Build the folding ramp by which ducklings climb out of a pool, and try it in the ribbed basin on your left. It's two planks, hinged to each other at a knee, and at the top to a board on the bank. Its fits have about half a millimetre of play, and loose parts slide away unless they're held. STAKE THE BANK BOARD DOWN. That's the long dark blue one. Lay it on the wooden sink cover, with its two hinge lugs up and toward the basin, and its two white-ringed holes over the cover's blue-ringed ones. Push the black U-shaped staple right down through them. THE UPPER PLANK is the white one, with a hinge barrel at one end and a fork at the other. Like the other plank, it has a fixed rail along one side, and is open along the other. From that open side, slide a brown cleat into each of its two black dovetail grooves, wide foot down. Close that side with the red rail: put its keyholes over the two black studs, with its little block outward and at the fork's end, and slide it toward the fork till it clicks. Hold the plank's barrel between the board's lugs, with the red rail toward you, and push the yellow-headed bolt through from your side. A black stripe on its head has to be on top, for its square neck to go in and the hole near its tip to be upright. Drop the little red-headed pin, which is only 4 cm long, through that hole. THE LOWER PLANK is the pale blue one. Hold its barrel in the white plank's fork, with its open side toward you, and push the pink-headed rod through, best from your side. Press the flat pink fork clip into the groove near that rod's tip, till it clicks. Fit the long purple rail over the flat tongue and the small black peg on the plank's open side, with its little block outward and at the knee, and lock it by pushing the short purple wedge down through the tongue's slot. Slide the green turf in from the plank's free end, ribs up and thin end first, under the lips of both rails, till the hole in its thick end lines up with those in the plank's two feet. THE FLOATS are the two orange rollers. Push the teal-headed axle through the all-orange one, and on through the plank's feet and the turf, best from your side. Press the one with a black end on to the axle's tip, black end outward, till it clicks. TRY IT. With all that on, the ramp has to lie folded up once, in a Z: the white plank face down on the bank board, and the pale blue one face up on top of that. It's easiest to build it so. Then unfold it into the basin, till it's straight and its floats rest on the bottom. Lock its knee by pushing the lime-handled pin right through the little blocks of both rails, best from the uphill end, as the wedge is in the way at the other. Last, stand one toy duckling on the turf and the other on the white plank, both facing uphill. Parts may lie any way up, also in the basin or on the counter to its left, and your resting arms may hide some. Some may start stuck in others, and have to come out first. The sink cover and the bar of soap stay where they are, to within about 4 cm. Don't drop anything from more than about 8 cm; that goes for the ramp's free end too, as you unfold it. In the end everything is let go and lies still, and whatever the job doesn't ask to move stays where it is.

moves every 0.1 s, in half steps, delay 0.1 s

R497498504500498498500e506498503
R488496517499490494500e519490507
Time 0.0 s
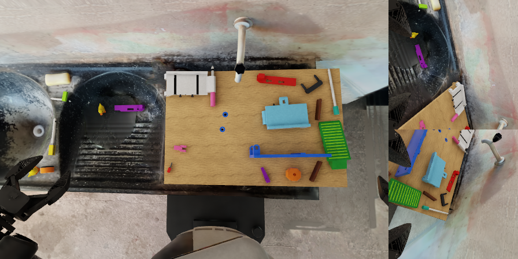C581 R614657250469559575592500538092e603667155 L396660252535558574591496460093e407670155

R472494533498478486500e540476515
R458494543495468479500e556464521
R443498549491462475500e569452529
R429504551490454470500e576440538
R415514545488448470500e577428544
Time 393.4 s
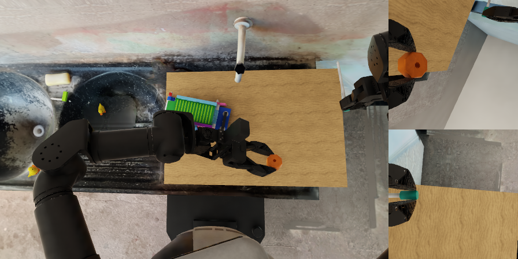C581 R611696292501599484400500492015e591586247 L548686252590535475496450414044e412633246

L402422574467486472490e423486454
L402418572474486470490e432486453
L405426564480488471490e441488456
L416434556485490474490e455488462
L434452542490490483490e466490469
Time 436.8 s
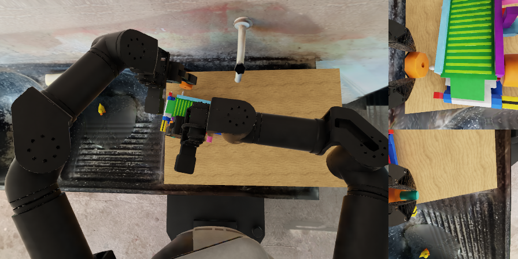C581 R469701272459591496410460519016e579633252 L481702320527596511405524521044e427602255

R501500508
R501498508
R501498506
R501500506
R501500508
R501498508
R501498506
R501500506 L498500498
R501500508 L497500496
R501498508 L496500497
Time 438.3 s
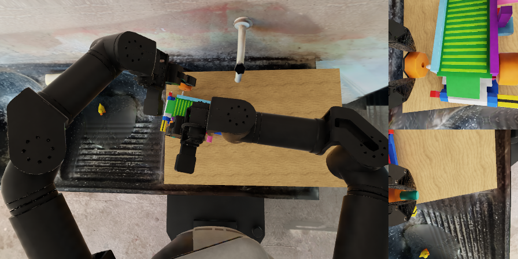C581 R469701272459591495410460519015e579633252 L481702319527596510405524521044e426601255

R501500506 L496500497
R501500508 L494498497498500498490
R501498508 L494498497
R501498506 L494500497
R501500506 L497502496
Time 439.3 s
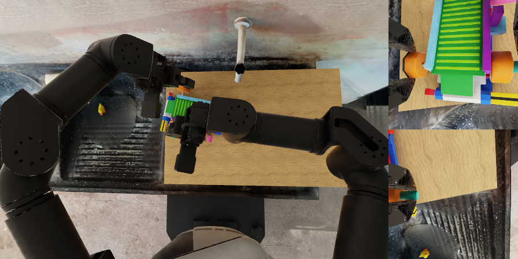C581 R469701272459591495410460519015e579633252 L479702316528596509406525521044e423601254

R501498508 L499498496
R501498506 L499498496
R501500506 L499498496
R501500508 L499498496
R501498508 L499498496
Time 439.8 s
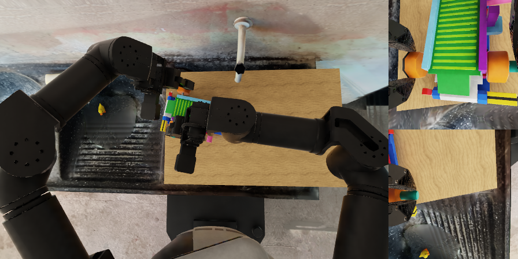C581 R469701272459591495410460519015e579633252 L479702315528596509406525521044e422601253

R501498506 L499500496
R501500506 L499500496
R501500508 L499498496
R501498508 L499498496
R501498506 L499498496
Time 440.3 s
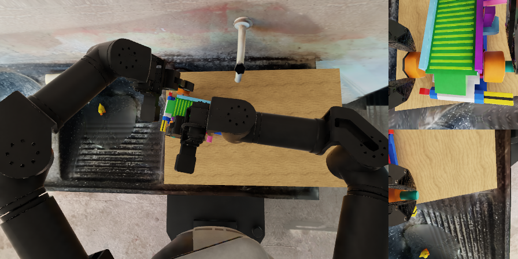C581 R469701272459591495410460519015e579633252 L479702314528596509406525521044e420600253

R501500506 L499500496
R501498508 L499500494
R501498508 L497500492
R501500506 L497500492
R501500506 L497500490
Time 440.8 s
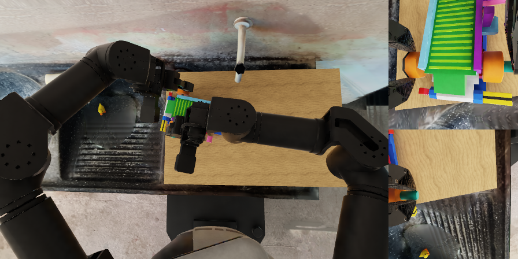C581 R469701272459591495410460519015e579633252 L479702314528595510406525521044e419600252

R501498508 L498500488
R501498508 L498502488
R501500508 L497502490
R501498508 L497500492
R501498506 L497500492
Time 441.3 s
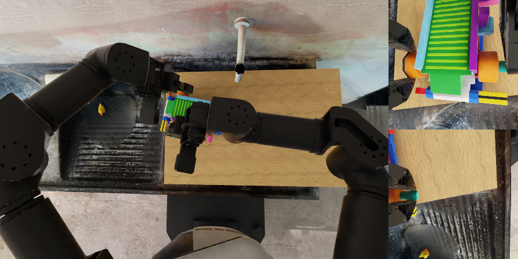C581 R469701272459591495410460519016e579633252 L478702312528596510406525521044e418599252

R501498506 L497500490
R501498508 L497502490
R501500508 L498502488
R501500508 L498502486
R501500508 L498502488
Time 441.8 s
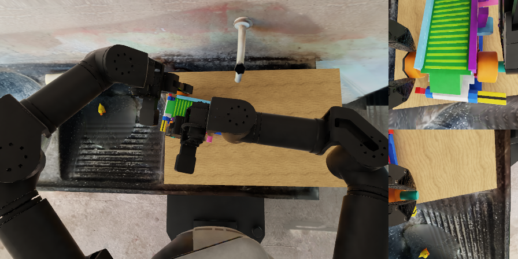C581 R469701272459591495410460519015e579633252 L478701312528595511406525521044e417599251

R501500508 L497504490
R501500508 L497504490
R501500508 L497504490
R501500508 L497504490
R501500508 L497504490
R501500508 L497504490
R501500508 L497504490
R501500508 L499502492
R501500508 L499502494
R501500508 L499502494
R501500508 L499502496
R501500508 L500502498
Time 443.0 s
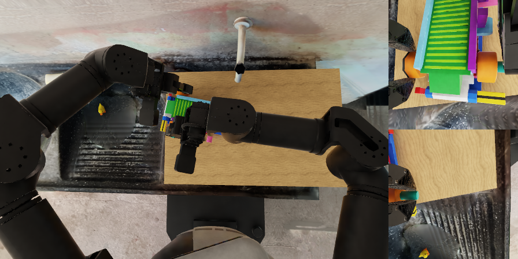C581 R469701272459591495410460519015e579633252 L478701312528595510406525521044e417599251

R501498508 L500502500
R501498508 L500500500502500500490
R501500508 L500500502
R501498506 L499498504
R501498506 L501498504
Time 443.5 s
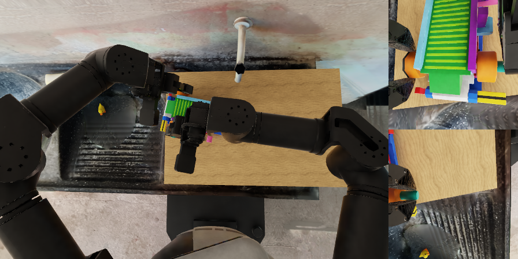C581 R469701272459591495410460519016e579633252 L478701312528595511406525521044e417599251

R501498508 L501498504
R501498506
R501498506
R501498506
R501500508
R501498508
R501498506
R501498506
R501498506 L500500502
R501500506 L501500504
R501500506 L501500506
R501498506 L501498508
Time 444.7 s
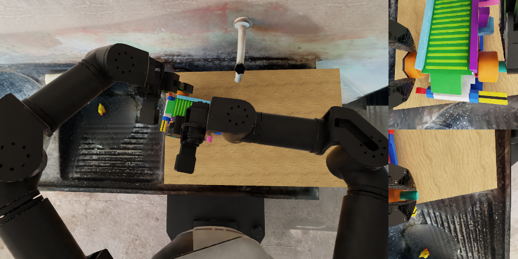C581 R469701272459591495410460519015e579633252 L478701312528596510406525521044e418599252

R501498506 L501498508
R501500506 L501498508
R501500506 L501498506
R501498506 L501498506
R501498506 L501498506
R501500506 L501498506
R501500506 L501498506
R501498506 L501498506
R501498506 L500500498
R501500506 L499500492
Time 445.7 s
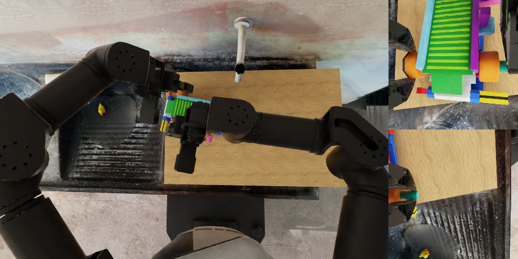C581 R469701272459591495410460519016e579633252 L479701313528595511405525521044e418599252

R499500504 L497500490500500500514
R500500500 L497500490498500500509
R500500500502500500514 L499490492498502500507
R500500500500500500509 L499480494
R500500500500500500507 L501474496
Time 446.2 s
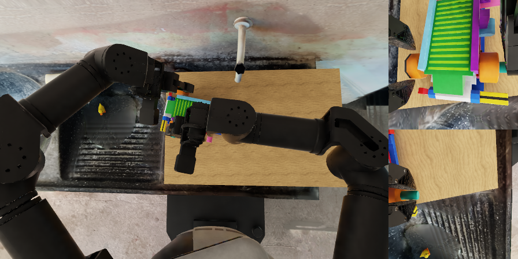C581 R470702273459591497410461519022e579633252 L479699313528595512406525521052e417598251

R497500496 L498474498
R497500494 L499484496
R505472495 L499460496498502502540
R515446496 L499432492496502501540
R512446504 L500450500500500502532
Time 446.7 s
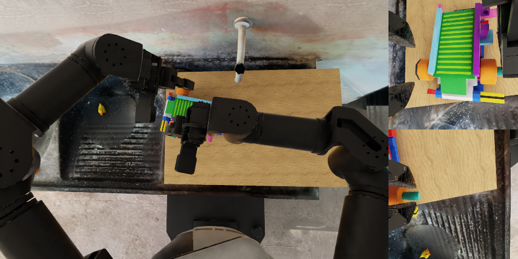C581 R471697272459591496410461519023e580632253 L479688313528595510406526521078e417594250

R504462501 L498486498500500502514
R503470496 L499506490
R502470498 L497508490
R502470500 L497508492
R502472500 L497506492
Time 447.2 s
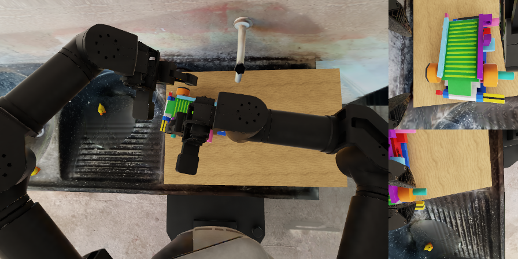C581 R472689273459591496410461519023e582628253 L479685314528595511406525521093e418592250

R502476500 L499504494
R504480499 L499504496
R506480499 L499502496
R506482499
R504484499
